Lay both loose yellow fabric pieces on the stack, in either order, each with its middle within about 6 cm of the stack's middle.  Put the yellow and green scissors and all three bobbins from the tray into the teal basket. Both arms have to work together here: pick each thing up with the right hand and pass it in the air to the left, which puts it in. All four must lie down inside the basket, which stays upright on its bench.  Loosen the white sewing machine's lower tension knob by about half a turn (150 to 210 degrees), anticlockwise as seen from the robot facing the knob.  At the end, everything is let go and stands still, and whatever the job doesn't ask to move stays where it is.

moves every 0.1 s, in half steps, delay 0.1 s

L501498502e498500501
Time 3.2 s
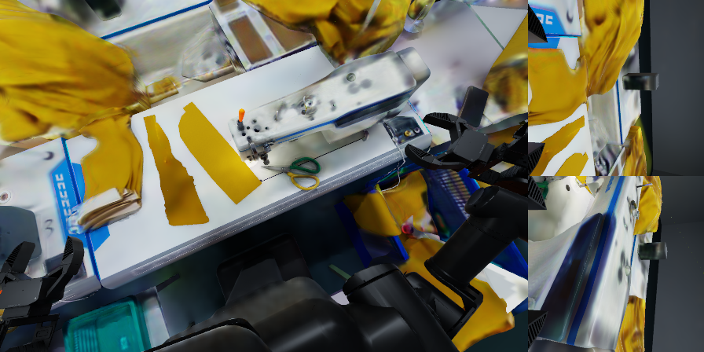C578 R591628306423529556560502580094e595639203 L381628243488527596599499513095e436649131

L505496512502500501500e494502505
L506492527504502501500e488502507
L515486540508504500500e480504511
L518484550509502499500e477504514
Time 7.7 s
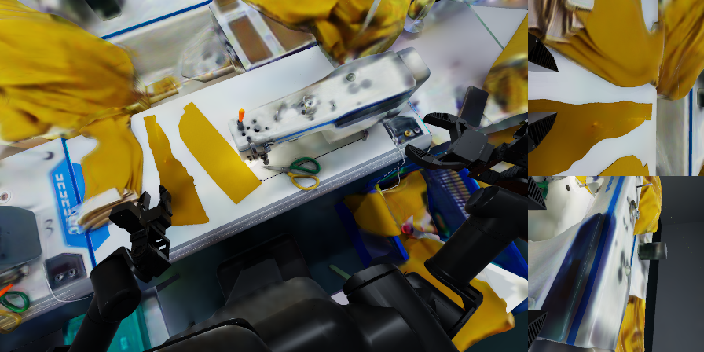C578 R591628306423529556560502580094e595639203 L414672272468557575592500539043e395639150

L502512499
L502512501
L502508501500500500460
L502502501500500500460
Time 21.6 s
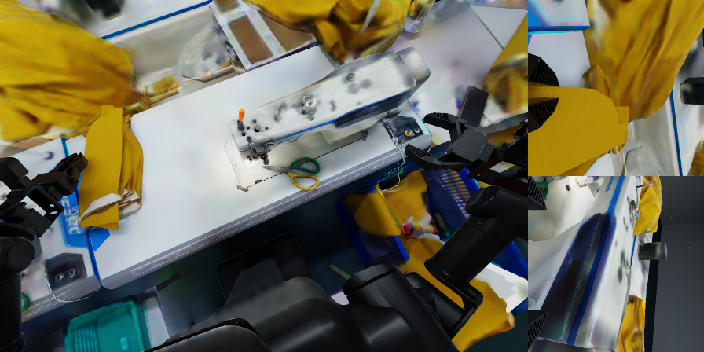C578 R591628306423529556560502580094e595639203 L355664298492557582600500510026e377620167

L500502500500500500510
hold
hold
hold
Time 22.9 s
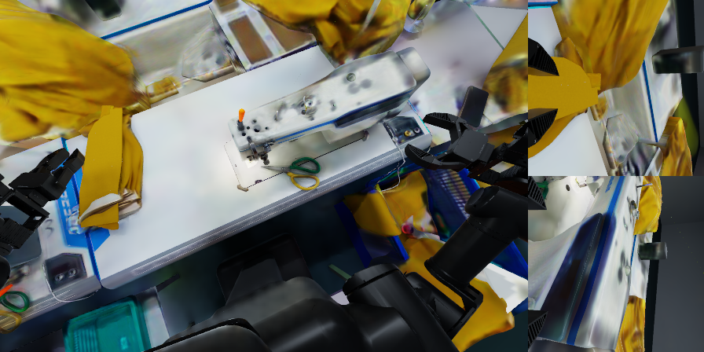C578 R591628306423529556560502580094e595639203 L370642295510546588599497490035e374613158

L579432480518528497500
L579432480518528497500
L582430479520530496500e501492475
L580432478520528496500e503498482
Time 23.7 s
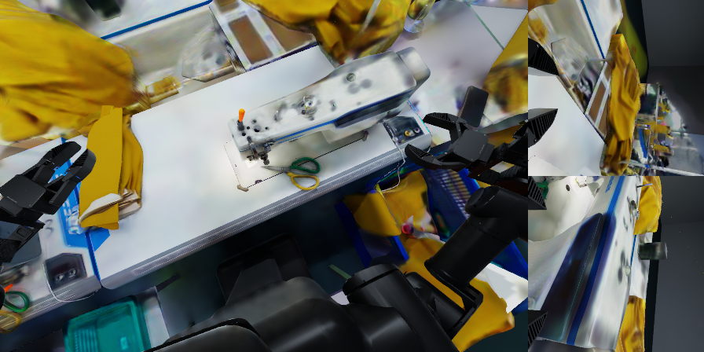C578 R591628306423529556560502580094e595639203 L403614287548520585587499451035e374609150

L522476496507508498500
L509488499
L500496500
hold
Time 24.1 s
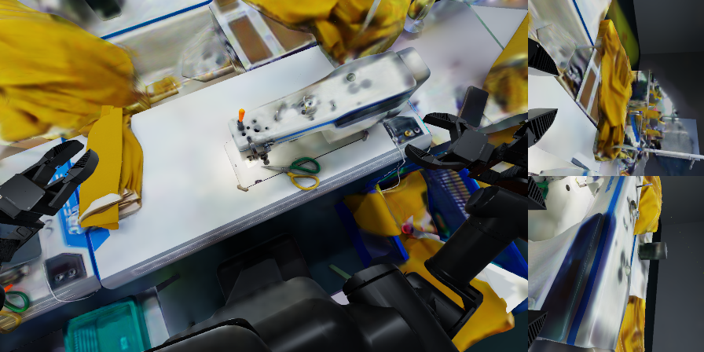C578 R591628306423529556560502580094e596639203 L406611287552517584585500448035e374609150

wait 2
R501500502e502498499
R509504511498504499500e512490495
R517510520495510496500e522478490
R523516528493512496500e532468485
R531524535490516497500e540458485
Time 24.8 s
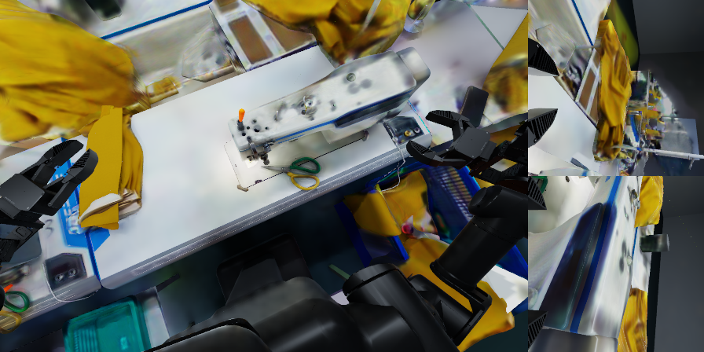C578 R594629310427531561565503576094e599635202 L405611287552517584585500448035e374609150

R538532539487520494500e545448484
R544542541483522493500e548440487
R548550542481524492500e549434492
R553560539480528490500e545430495
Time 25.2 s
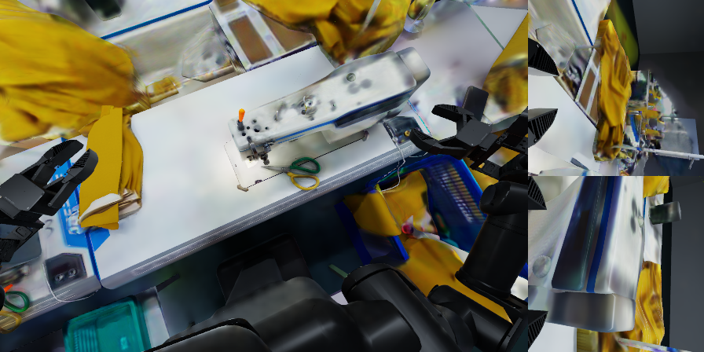C578 R602634318438538568575505565094e607625199 L405611287552517584585500448035e374609150

R557568532478528489500e542428500
R559576525477528487500e538430507
R564580517476530484500e534432512
R560578510476528484500e528436517
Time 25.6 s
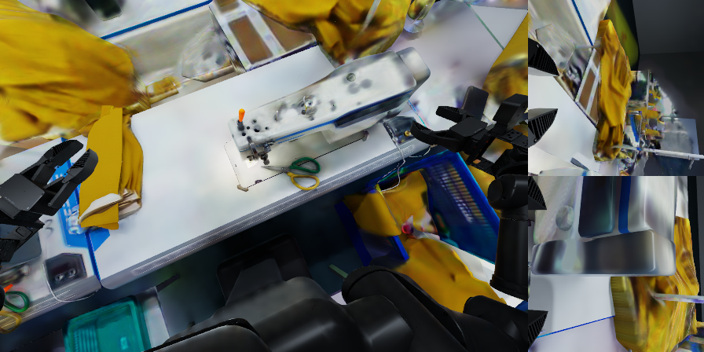C578 R616649326461555574590506543094e616610200 L405611287552517584585500448035e374609150

R558576501477524485500e523444520
R554570494479522485500e518454518
R547558489483520488500e512464516
R533544489486514491500e509474513
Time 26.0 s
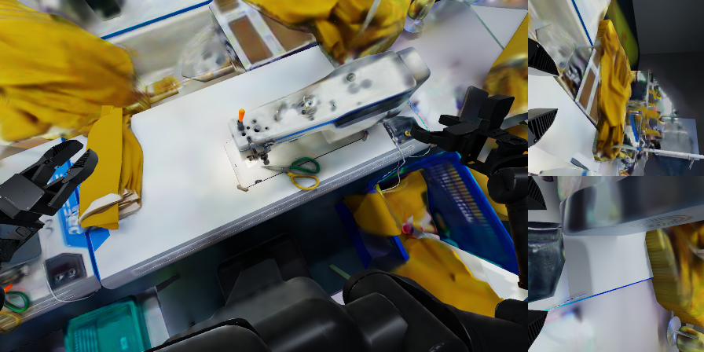C578 R628661327479567571596501527094e620601203 L405611287552517584585500448035e374609150

R520530489492506493500e506484508
R508514494e501494502
R503506497
hold
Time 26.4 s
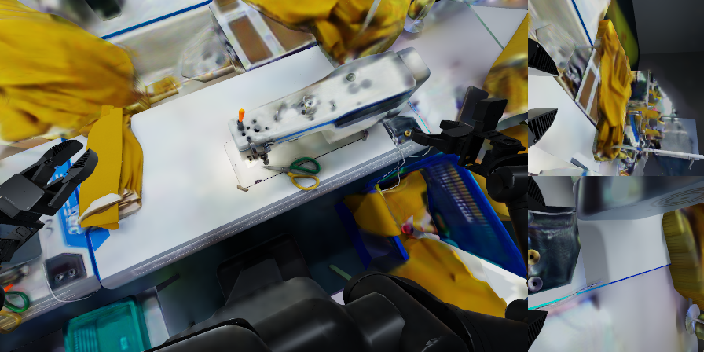C578 R630665326483570569597499524094e621598205 L405611287552517584585500448035e374609150

hold
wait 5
R498512501500500500460
R496524501500502500460
R498518501500502500460
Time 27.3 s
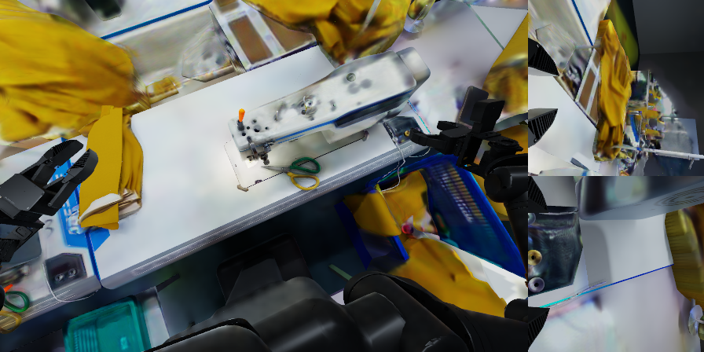C578 R630667325484571569597499524074e621599205 L405611287552517584585500448035e374609150

R497516503499500502460
R496522505500500500471
R498516501500500500481
R498516501500500500491
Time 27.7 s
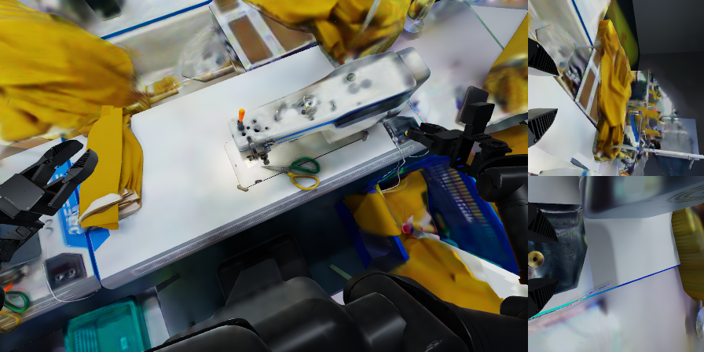C578 R629671326483571568597500524032e620600206 L405611287552517584585500448035e374609150

R499522504
R498518501
R499514502
R501516502
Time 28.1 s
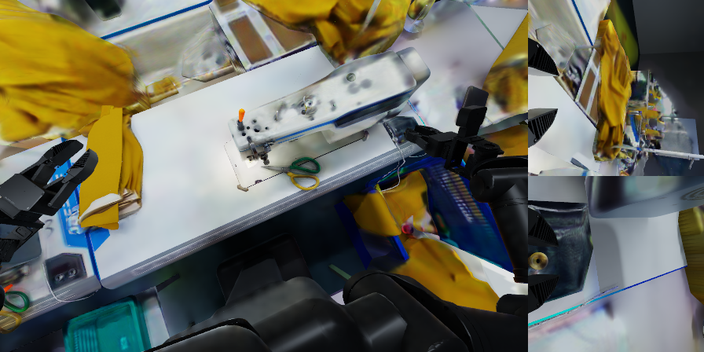C578 R629675326483571568597500524030e620601207 L405611287552517584585500448035e374609150

R500520500
R500518500
R501512502
R501508502
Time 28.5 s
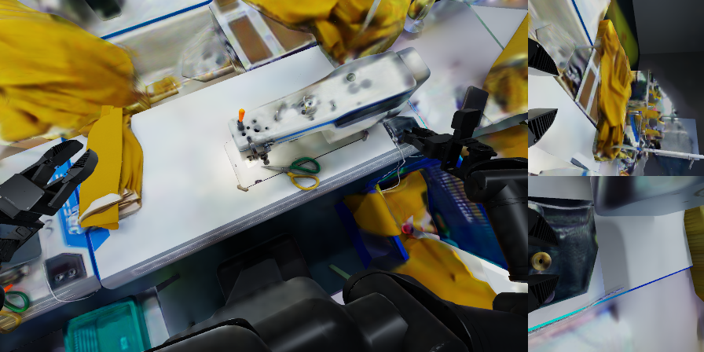C578 R629678326483571568597500524030e620602207 L405611287552517584585500448035e374609150

R499504502502500501470
R499500502502500501470
R502500501500500500480
R502500501500500500482
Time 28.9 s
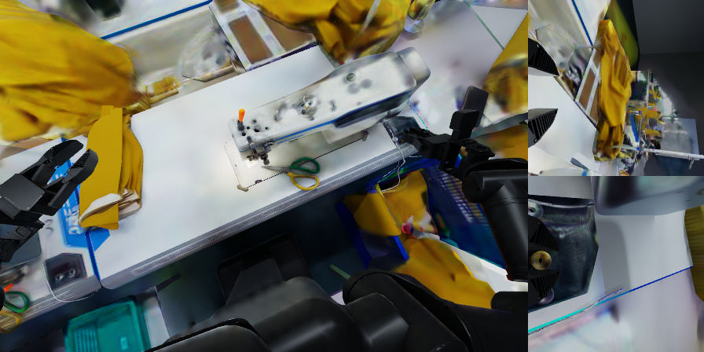C578 R629679326483571569597500524019e620603208 L405611287552517584585500448035e374609150

R502500501500500500482
R500500500500500500482
R500466500
R500432500
R483410474516504501490
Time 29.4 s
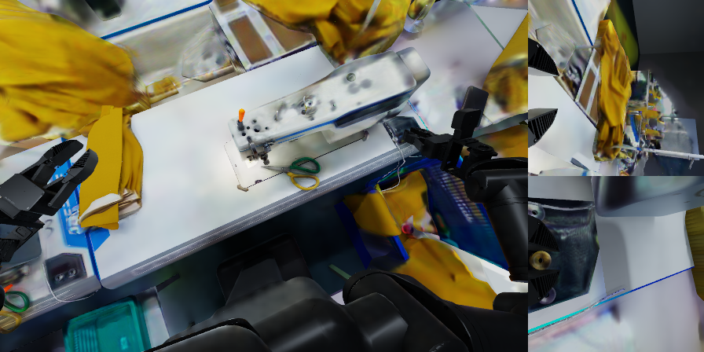C578 R629674326483571568597501524019e619602202 L405611287552517584585500448035e374609150

R461412442530506505490
R453422421531508507490
R451416428532508506490
R450416426532508506490
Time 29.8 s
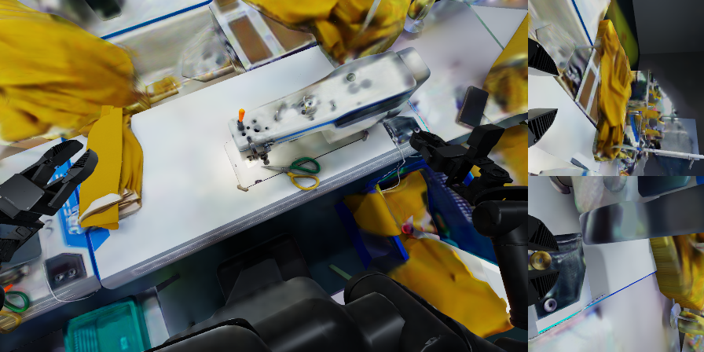C578 R620658312485555582598500518019e612603182 L405611287552517584585500448035e374609150

R452416425532506504490
R474450456520504502490
R491482489506502500490
R498494501
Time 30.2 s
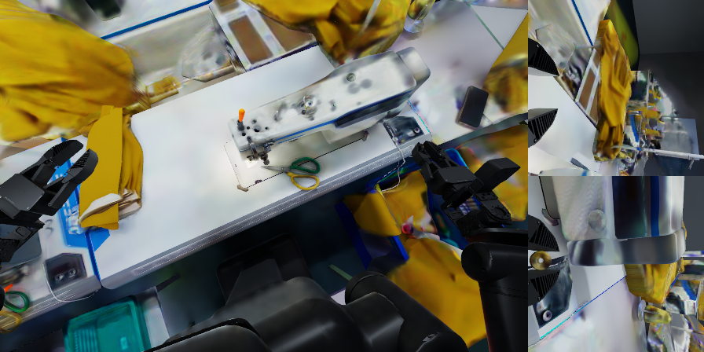C578 R614648302487543589599500515019e602605166 L405611287552517584585500448035e374609150

R499496502
hold
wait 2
R489498503499498502490e501498502
R455500509499492510490e508496507
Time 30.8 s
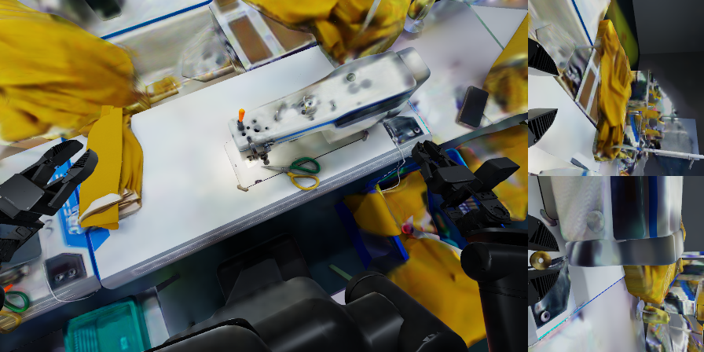C578 R614648302486542589599500515019e603604166 L405611287552517584585500448035e374609150

R405500515498482520490e516492515
R358506513495476530490e522488524
R321506504490470539490e527486529
R293504487484464545490e531484537
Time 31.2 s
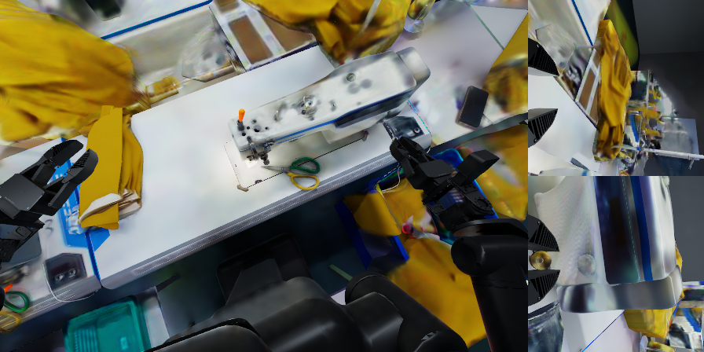C578 R587647305464540585593522529019e607603170 L405611287552517584585500448035e374609150

R275498462478460550490e531482541
R267490435471460554490e532482545
R269482408465460554490e531480547
R280470384460458555490e528482551
